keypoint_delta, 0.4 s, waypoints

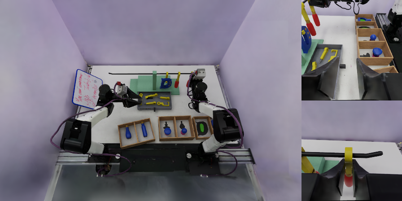R 270 742 640, 0 -2 100, 100 -1 0, 12. L -75 724 441, 100 0 2, 2 0 -100, 34. Camera 950, -1 86 52, 100 1 0

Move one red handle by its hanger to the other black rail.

R524498500507508500497500500 L500499500500500501500500501
